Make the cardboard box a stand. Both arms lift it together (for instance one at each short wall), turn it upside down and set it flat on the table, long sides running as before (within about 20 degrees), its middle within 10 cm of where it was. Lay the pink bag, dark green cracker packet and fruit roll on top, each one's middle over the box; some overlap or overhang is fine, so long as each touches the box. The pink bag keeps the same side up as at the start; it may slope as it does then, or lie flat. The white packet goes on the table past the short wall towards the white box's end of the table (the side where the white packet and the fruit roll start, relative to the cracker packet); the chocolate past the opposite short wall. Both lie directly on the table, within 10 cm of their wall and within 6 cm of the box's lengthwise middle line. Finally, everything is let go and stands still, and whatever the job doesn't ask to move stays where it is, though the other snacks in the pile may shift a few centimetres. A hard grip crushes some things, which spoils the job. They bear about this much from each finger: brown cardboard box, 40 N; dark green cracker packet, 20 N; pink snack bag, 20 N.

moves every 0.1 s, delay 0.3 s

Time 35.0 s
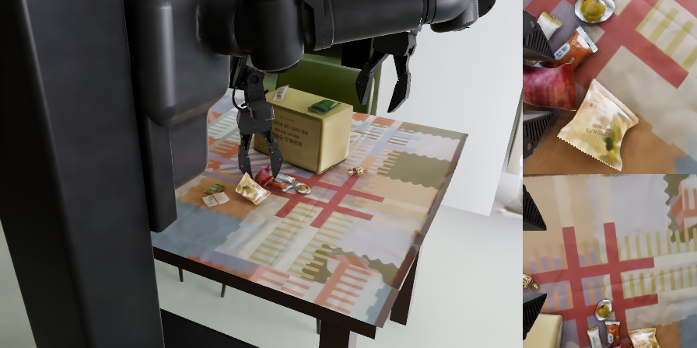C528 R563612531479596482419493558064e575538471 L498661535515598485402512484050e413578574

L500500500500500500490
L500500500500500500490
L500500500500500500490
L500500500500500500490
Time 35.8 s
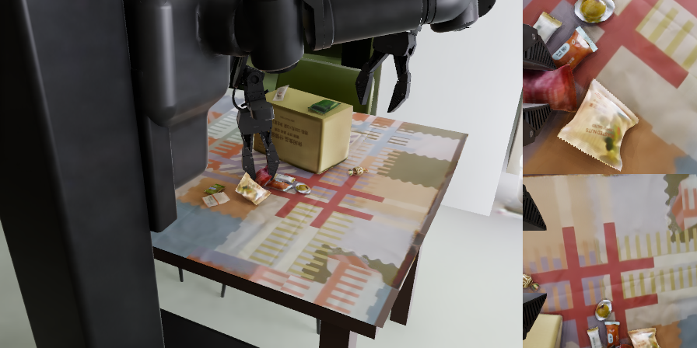C528 R563612531479596482419493558064e575538471 L498661535515598485402512484033e413577574

L500474503501500500490
L502464501500500499490
L502458502500500499490
L502472502501500499495
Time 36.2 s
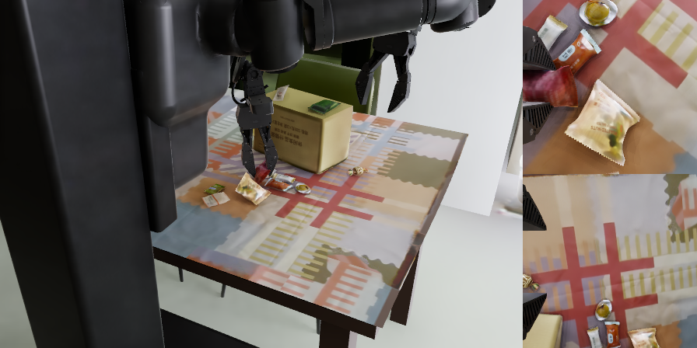C528 R563612531479596482419493558064e575538471 L498655536514598485402512484029e412575575

L502489501501500499495e499500500
L499499500500500500495e498504499
L499500499499500500505
hold
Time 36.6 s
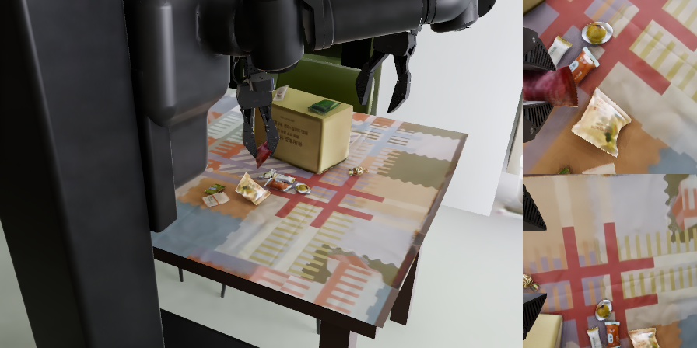C528 R563612531479596482419493558064e575538471 L498644537515598485402513484029e412571577

hold
hold
hold
L504474506499494503500
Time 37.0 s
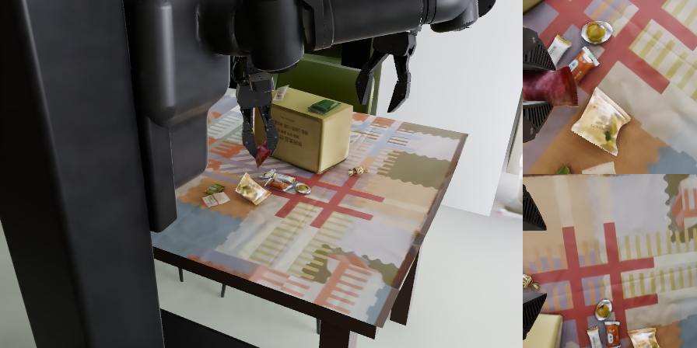C528 R563612531479596482419493558064e575538471 L498644537515598485402513483029e413570577

L508448512498488506500
L521436524498485505500
L525441532498485505500
L529452542498484505500
L532459547498484505500
L533473553498484506500
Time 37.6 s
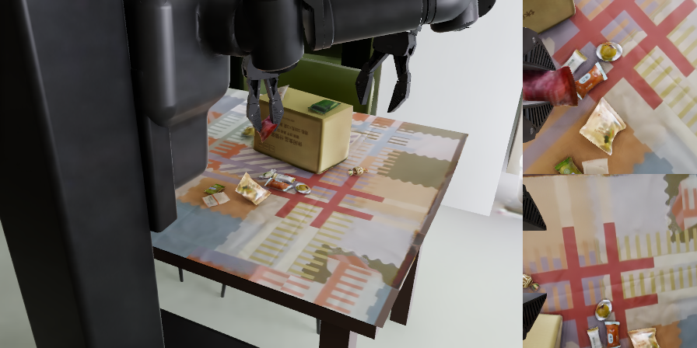C528 R563612531479596482419493558064e575538471 L502624544508598482406501465029e419562577

L535483557498485506500
L531499553498486506500
L526511547498486506500e540490478
L517518531499492504500e529495482
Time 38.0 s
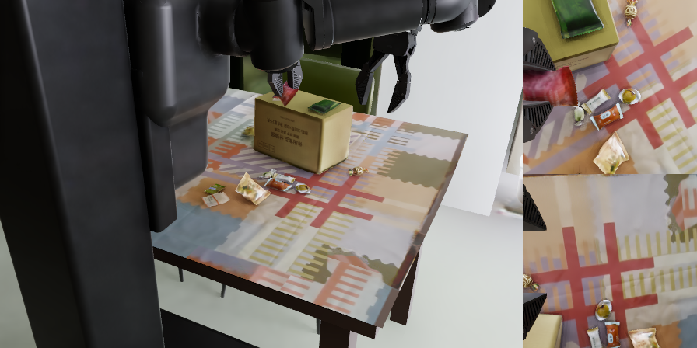C528 R563612531479596482419493558064e575538471 L516612564504598480416492446028e430554574

L510517523501496501505
L504514511
L501513504
L501507501500500500522
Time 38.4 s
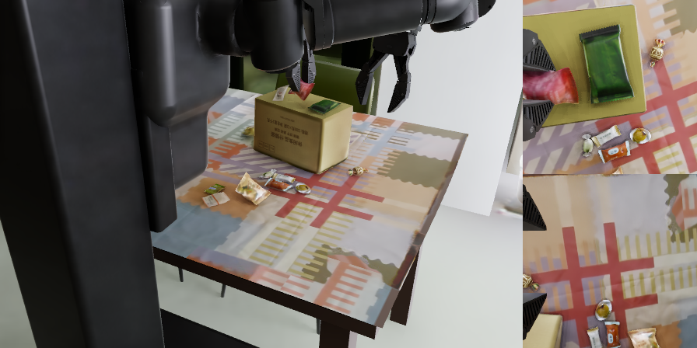C528 R563612531479596482419493558064e575538471 L523617578501598479423487437026e442552568

L501503499500501500522
L501501500501501500518
L500501500501500500507e501495500
hold
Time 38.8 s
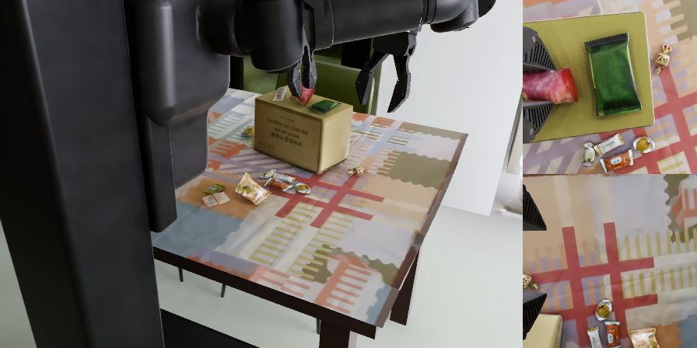C528 R563612531479596482419493558064e575538471 L524620579502598478424487437041e443553567

L499499502
hold
hold
hold
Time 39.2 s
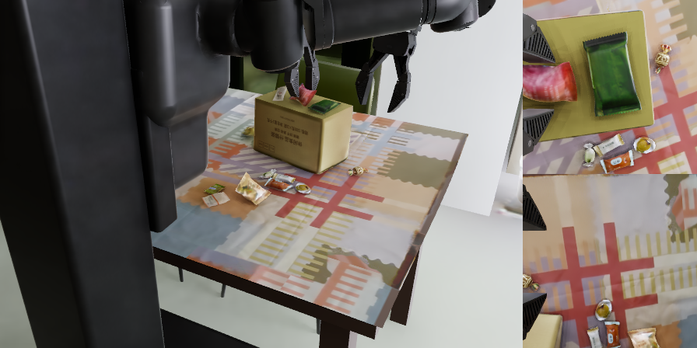C528 R563612531479596482419493558064e575538471 L524621579502598479424488437047e443553567

hold
hold
L500491501
L499482502
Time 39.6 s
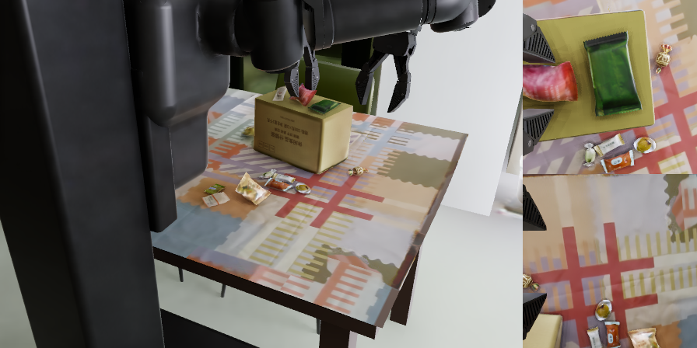C528 R563612531479596482419493558064e575538471 L524621578501598479424487437047e443552567

L495466505
L492455507
L488454509
L485460509
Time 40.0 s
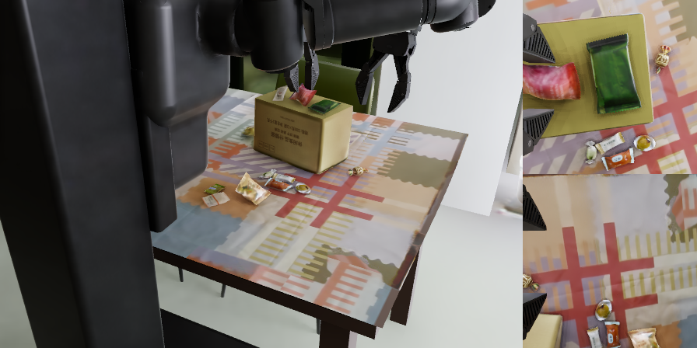C528 R563612531479596482419493558064e575538471 L522614579501598479424487437047e442549568

L487474506
L493484504e493482502
L497494500e498487499
L498497505
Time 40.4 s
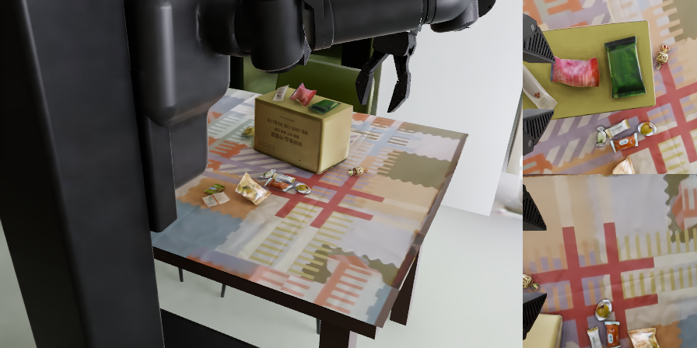C528 R563612531479596482419493558064e575538471 L517599583502598479424488436047e438541570

hold
hold
hold
hold
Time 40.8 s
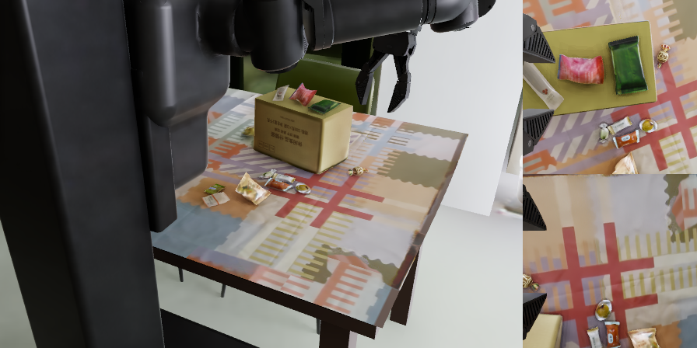C528 R563612531479596482419493558064e575538471 L516597583502598479424488437047e436538570

hold
hold
hold
hold
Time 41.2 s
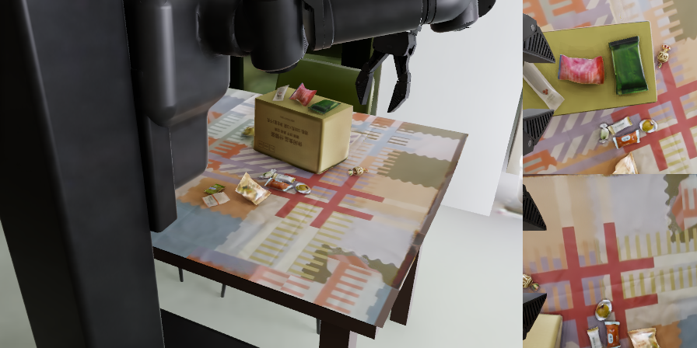C528 R563612531479596482419493558064e575538471 L516597583502598479424488437047e436538570

hold
hold
hold
hold
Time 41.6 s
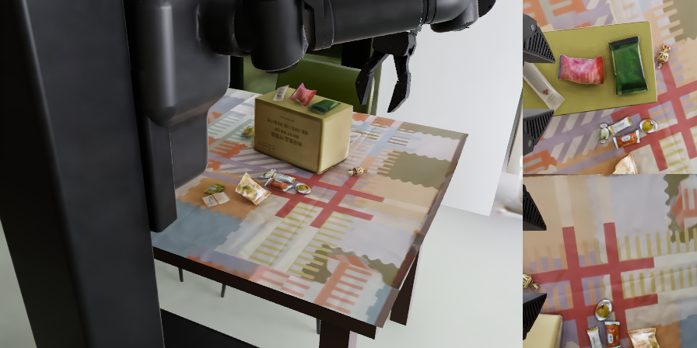C528 R563612531479596482419493558064e575538471 L516597583502598479424488437047e436538570

hold
hold
